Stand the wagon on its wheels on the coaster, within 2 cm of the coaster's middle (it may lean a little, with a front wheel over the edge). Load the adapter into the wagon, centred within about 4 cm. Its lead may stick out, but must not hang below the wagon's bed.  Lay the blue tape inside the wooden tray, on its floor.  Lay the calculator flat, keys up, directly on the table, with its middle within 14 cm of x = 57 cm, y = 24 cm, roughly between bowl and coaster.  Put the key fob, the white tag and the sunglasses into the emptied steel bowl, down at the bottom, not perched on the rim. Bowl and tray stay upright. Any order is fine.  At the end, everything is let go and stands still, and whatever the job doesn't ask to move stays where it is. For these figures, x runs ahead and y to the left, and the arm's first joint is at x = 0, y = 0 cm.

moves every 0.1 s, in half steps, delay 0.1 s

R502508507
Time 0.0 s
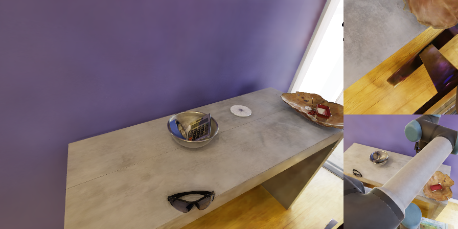C534 R645532382502600498598498480085

R509530527500506500500
R520564555500512500500
R535600576500518500500
R550628584499522502500
R563648581499524502500
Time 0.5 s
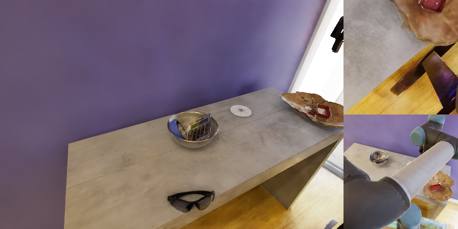C534 R649544392502600499596498472085

R570658571499526502500
R574660555500526500500
R573652536499526502500
R568638516499524502500
R558616501499522502500
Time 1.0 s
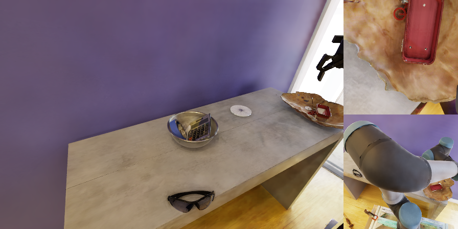C534 R665577407501600500589500454085

R543590493500518500500
R525558492498512499500
R510528492
R502510494
R500506494
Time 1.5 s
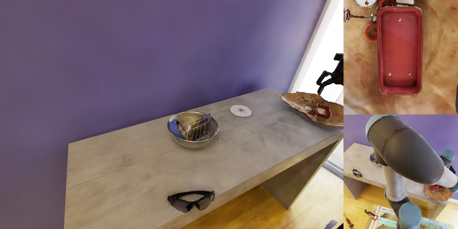C534 R672592407501600501584500445085

R500506494
R500504494
R500504494
R501504496
hold
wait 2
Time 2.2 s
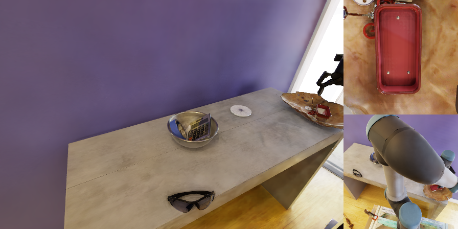C534 R672593406500600500584500445085

hold
R501510502500500500485
R504522507500498500485
R506530510500498500487
R508532510
R506532510
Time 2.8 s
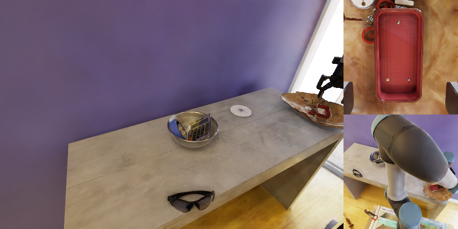C534 R673596408500600500584500446070

R505532512
R505532512
R505530512
R504522507
R503522505
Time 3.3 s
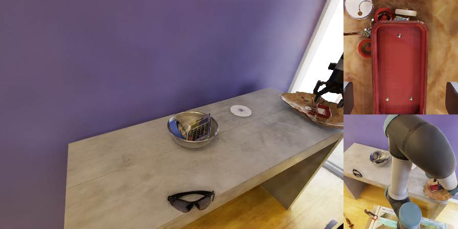C534 R674603410500600500584499446070

R501526502
R502534501
R500528500
R500522500
R500518500
